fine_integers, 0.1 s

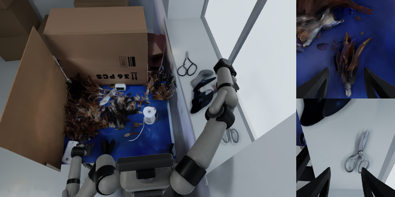R 386 -465 415, -9 0 -100, 4 -100 0, 43. L 284 397 19, 33 -9 -94, -27 -96 0, 50. Camera -136 -5 1282, 53 -4 -85, -9 -100 -1
38617,-46496,41483,-31375,-596,1435,4344,28422,39696,1932,30255,-4125,5327,5038

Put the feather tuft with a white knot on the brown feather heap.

38639,-46485,41495,-31375,-607,1423,4436,28432,39674,1329,30242,-4080,5280,4961
